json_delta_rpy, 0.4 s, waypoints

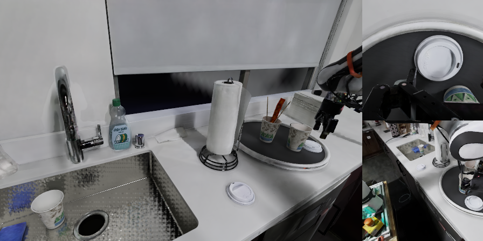R 559 -327 97, 3 2 -100, -75 66 -1, 88. Camera 143 553 461, 83 -36 -42, -37 -93 5

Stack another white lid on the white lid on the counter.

{"arm": {"position": {"x": 9.6, "y": 0.3, "z": -64.3}, "rotation": {"roll": 2.5, "pitch": -1.0, "yaw": 1.0}, "grip": 1.00}}
